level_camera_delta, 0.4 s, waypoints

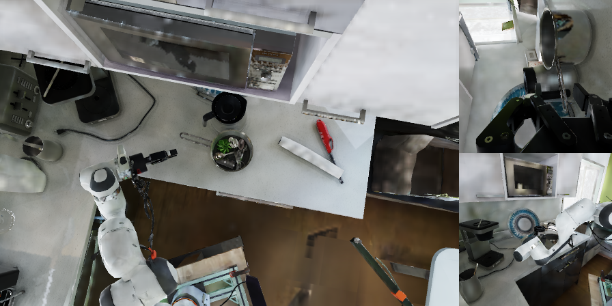R -207 1318 181, 93 18 32, -19 98 1, 50. Camera 1467, 0 99 14, 100 0 0

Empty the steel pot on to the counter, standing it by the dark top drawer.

R502499507504502496499
